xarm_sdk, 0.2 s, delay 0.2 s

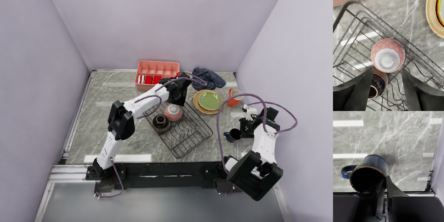R 184 -417 100, 45 -1 -89, 0 -100 1, 6. L 363 -59 142, 50 -14 -86, -27 -96 0, 61. Camera -126 10 857, 51 -2 -86, -1 -100 2
right.set_servo_cartesian([183.9, -416.8, 99.6, 179.4, -27.0, 0.2])
right.set_gripper_position(58)
left.set_servo_cartesian([362.6, -58.9, 142.1, -179.9, -31.0, -15.9])
left.set_gripper_position(596)

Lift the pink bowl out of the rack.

right.set_servo_cartesian([183.4, -416.2, 95.0, 179.7, -26.8, 0.1])
right.set_gripper_position(0)
left.set_servo_cartesian([362.2, -59.1, 135.5, -180.4, -31.2, -15.4])
left.set_gripper_position(595)
